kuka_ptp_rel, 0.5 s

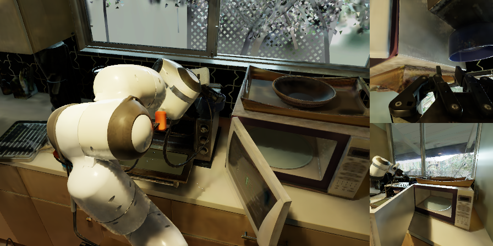R joints -28 -24 29 -135 -49 154 81, 598 -22 340, 68 -47 -56, 61 79 8, 33. Camera -362 -245 862, 77 30 -56, 36 -93 0

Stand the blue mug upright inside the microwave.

PTP_REL {A1 -4.00, A2 3.41, A3 3.41, A4 0.98, A5 -7.56, A6 1.32, A7 7.05}
GRIP(33.5)
